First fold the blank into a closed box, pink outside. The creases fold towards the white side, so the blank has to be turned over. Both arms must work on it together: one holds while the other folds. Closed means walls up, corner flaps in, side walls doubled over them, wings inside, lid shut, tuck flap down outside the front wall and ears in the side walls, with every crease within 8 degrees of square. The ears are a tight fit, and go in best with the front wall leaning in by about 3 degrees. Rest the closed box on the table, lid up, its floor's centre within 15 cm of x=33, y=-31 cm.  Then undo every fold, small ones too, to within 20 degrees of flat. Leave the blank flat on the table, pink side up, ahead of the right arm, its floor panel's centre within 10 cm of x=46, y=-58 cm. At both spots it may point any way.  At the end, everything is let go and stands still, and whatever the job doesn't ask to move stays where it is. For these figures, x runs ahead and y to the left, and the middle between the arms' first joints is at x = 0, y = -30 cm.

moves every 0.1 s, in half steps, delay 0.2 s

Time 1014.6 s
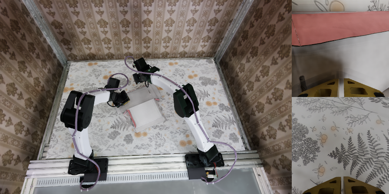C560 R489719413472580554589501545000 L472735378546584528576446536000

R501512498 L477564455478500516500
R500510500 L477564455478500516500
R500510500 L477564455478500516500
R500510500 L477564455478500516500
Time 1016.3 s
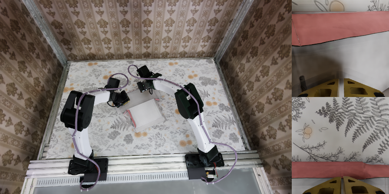C560 R498730401478586546590499545000 L472735378546584528576446536000

R498438483508500509500 L477564455478500516500
R495434484508500509500 L477564455478500516500
R494432485508500509500 L477564455478500516500
R491434486508500509500 L477564455478500516500
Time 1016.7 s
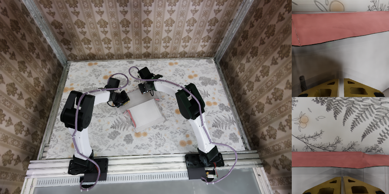C560 R499731399479587545590499544000 L472735378546584528576446536000

R491438488508500509500 L477564455478500516500
R489440492508500509500 L477564455478500516500
R486440495508500509500 L477564455478500516500
R486440495508500509500 L477564455478500516500
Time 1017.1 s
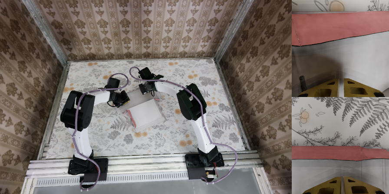C560 R500730398479587545590499544000 L472735378546584528576446536000

R486440495508500509500 L477564455478500516500
R486440495508500509500 L477564455478500516500
R488444496508500509500 L477564455478500516500
R493460500505500506500 L477564455478500516500
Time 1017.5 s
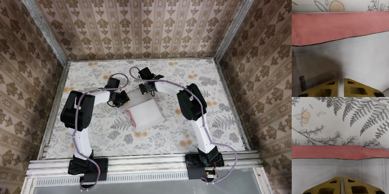C560 R500728397479587545590499544000 L472735378546584528576446536000

R498484499 L477564455478500516500
R501504498 L477564455478500516500
R501512498 L477564455478500516500
R503512500 L477564455478500516500
